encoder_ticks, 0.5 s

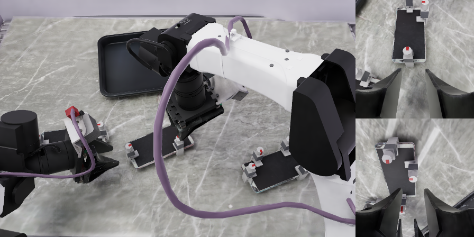R joints 46 121 107 -79 9 111, 276 -6 105, 7 -15 -99, -90 -43 0, 36. L joints -11 60 11 19 48 24, 223 146 83, 43 -84 -34, -89 -45 -1, 36. Camera -116 2 711, 57 0 -82, 0 -100 0
2571,3426,3260,1148,2146,3309,36,1927,2735,2170,2266,2596,2326,36

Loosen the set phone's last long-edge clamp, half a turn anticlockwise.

2573,3435,3208,1215,2150,3307,36,1926,2735,2170,2259,2591,2326,36
